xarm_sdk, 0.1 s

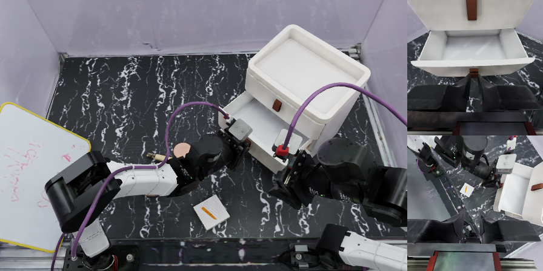R 100 -137 276, 41 70 -58, 86 -50 0, 35. L 277 -90 126, 64 -72 -28, -75 -66 0, 20. Camera -180 0 950, 51 2 -86, 0 -100 -3
right.set_servo_cartesian([100.1, -137.3, 276.1, 179.5, -54.5, 60.2])
right.set_gripper_position(328)
left.set_servo_cartesian([277.2, -90.2, 126.3, 179.8, -73.9, -48.4])
left.set_gripper_position(182)

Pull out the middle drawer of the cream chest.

right.set_servo_cartesian([100.1, -137.4, 275.8, 179.5, -54.4, 60.1])
right.set_gripper_position(329)
left.set_servo_cartesian([266.7, -73.9, 128.4, 181.0, -73.3, -48.7])
left.set_gripper_position(0)
